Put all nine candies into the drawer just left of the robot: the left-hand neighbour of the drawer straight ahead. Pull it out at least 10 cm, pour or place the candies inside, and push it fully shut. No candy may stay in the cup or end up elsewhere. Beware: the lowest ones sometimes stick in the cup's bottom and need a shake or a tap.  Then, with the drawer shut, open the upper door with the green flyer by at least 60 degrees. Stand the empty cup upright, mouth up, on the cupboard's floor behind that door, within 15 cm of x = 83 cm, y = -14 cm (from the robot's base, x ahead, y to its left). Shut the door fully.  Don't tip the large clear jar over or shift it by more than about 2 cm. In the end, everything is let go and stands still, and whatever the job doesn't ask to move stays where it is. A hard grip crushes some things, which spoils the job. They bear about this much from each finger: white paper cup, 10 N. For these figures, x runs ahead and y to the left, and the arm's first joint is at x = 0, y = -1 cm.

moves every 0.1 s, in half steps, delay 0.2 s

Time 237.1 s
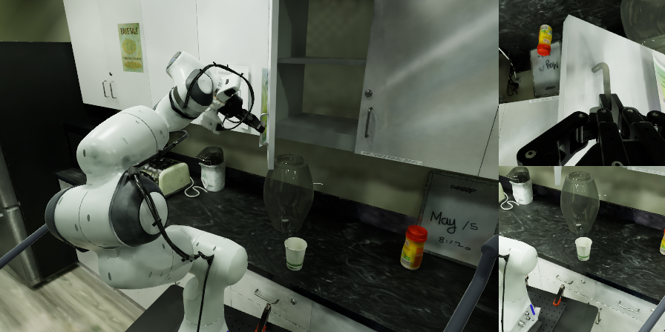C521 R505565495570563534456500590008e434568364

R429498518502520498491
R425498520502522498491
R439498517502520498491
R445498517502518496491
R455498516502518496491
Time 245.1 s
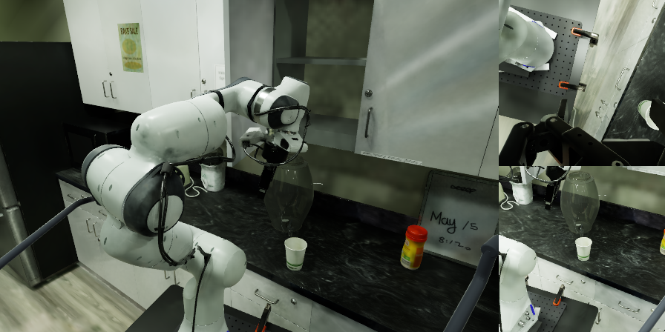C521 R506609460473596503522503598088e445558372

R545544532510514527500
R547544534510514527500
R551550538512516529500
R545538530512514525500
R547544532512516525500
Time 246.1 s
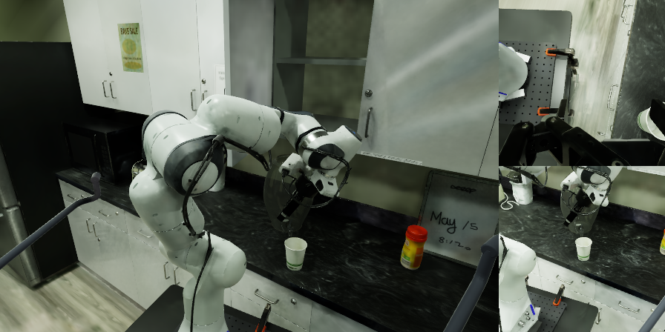C521 R523633469448583518538504592088e462548391

R561552537516520523500
R555542530512518519500
R557548530512518519500
R559552531513520517500
R563560533516522519500
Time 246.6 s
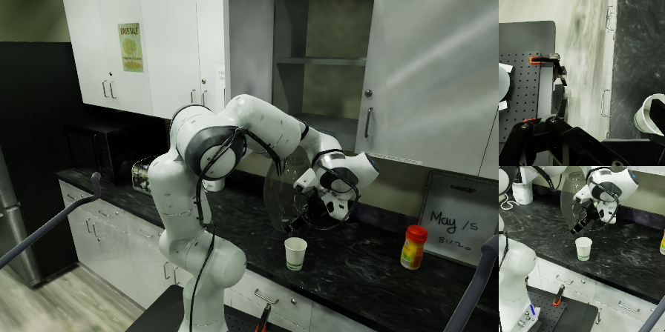C521 R530644472441575528547504588088e472546402

R556548528513518515500
R558554525513520515500
R561560529515522513500
R565568529517524515500
R556554522515520511500
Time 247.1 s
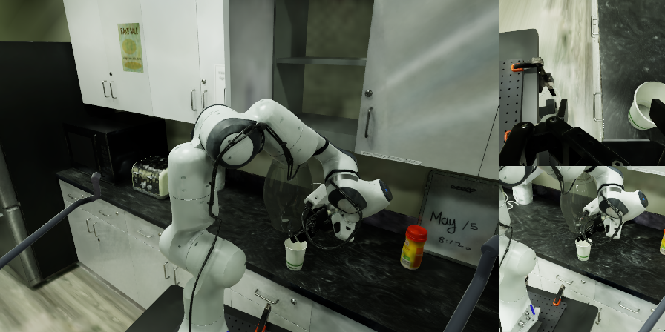C521 R536656476437567540557504582088e483547415

R556560524515520511500
R554562528517522513500
R557568532519524514500
R548554526517518513500
R542558529519518512500
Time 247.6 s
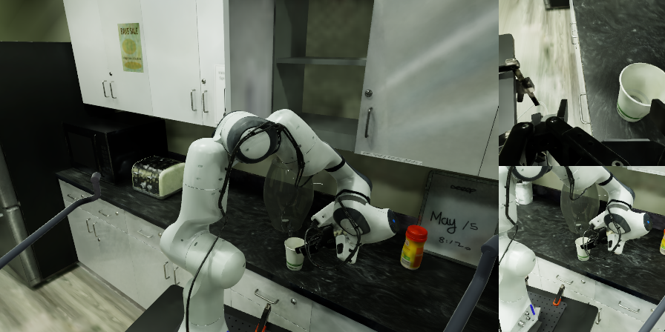C521 R542669479439560553567503574088e493551428

R541562537521518514500
R541564541523520514500
R537554535521518512500e573558534
R535548533519516511500
R533536533519514511500
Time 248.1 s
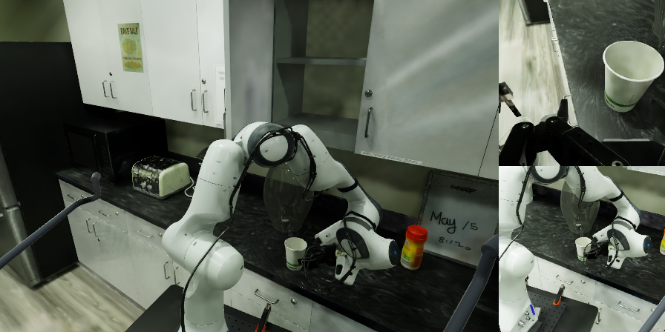C521 R547684482443552564575502566088e504560438

R533526533521514508500
R531520532519512507500
R528514528519510507500
R528508526517510507500
R528504524516510505500
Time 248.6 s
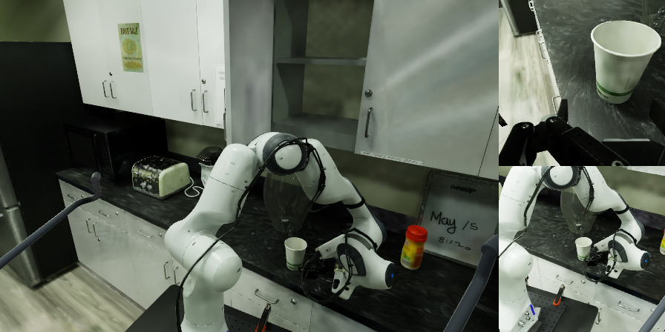C521 R548694485446546570580503560088e513567443

R528502524514508505500
R526500524514508505500
R526498524514508505500
R526494522514508503500
R526490520514506503500
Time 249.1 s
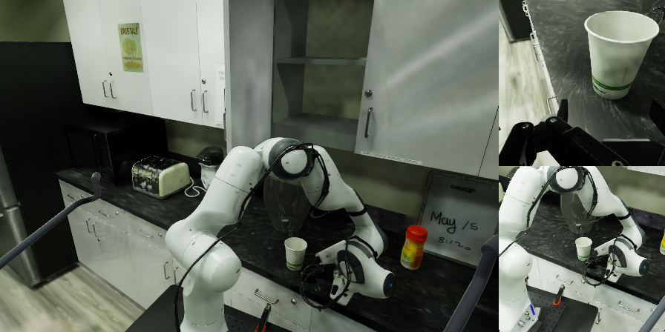C521 R549698486447543573582503558088e516571444

R524486518512506501500
R524482518512504501500
R524480518512504501500
R524480518512504501500
R519484514510504501500
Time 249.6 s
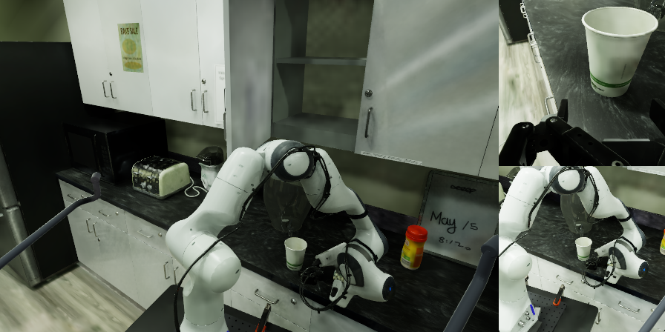C521 R550699487447541574582503557088e518573445

R513492507506504502500
R506498504
hold
hold
hold
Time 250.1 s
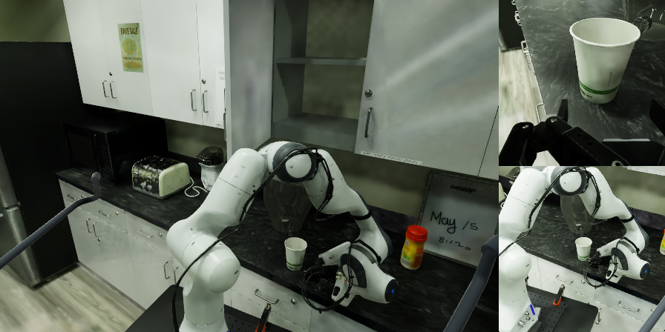C521 R553697488449537577584501555088e519573444

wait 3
R484512521
R468524545
R464528549
R452536556
R452538554496500496500
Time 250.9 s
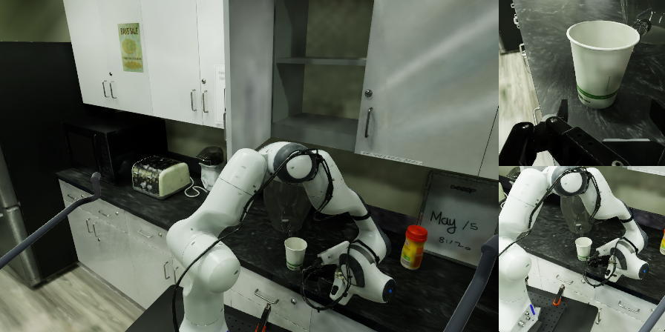C521 R551697492449535578584500555088e519574445

R454534550496500496500
R467526533494500496500
R472518526494502496500
R476514520494502495500
R476510520496502496500
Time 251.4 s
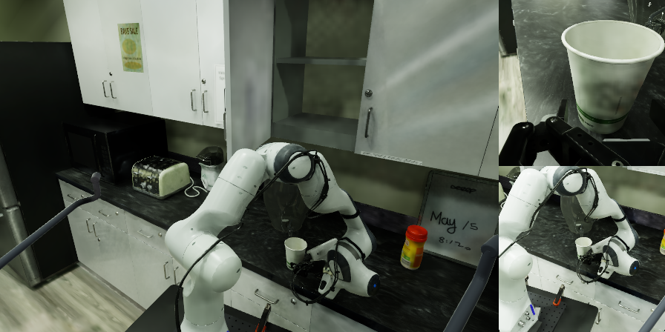C521 R544702503447535577583501556088e517576450

R475508518496502496500
R477508516494502496500
R479508512494502495500
R481506512494502496500
R479504512494502496500
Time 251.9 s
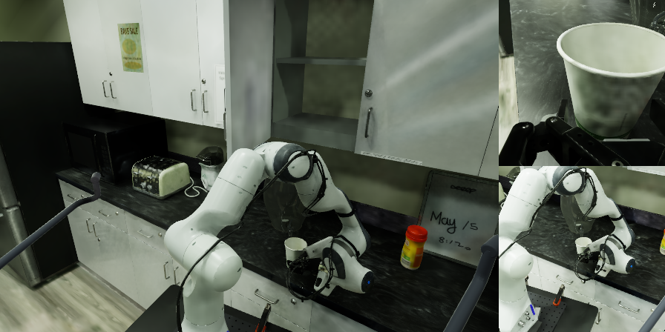C521 R541703507447535578583501556088e516576452

R481504510494504496500
R484504505494504496500
R486502499494504496500
R490500497494502496500
R492500495494502496500
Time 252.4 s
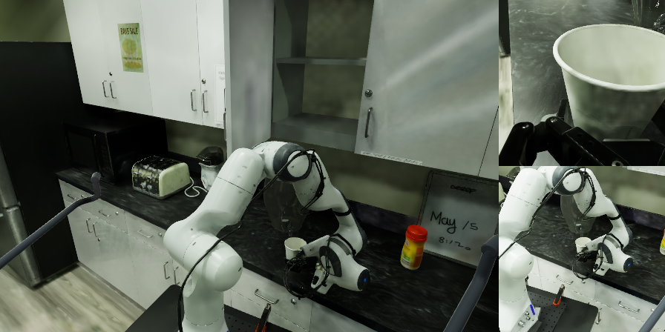C521 R540703510447535577583501556088e515576453

R492500495494502496500
R492500495494502496500
R490498497496502496500
R492496499
R496494498
